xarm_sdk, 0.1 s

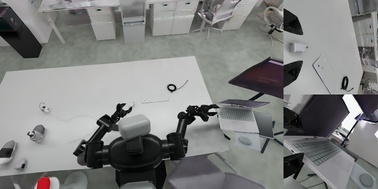R 315 -729 223, 0 -97 -22, -54 19 -82, 49. L 493 61 108, 71 -49 -50, -57 -82 0, 62. Camera -107 -37 1415, 48 -3 -88, -9 -100 -2
right.set_servo_cartesian([314.7, -729.4, 223.0, -105.3, -31.6, -171.8])
right.set_gripper_position(452)
left.set_servo_cartesian([492.6, 60.7, 108.2, -179.6, -60.1, -35.2])
left.set_gripper_position(566)

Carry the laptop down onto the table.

right.set_servo_cartesian([307.4, -725.2, 209.2, -104.3, -28.4, -172.5])
right.set_gripper_position(459)
left.set_servo_cartesian([492.6, 60.6, 108.2, -179.5, -60.1, -35.3])
left.set_gripper_position(574)
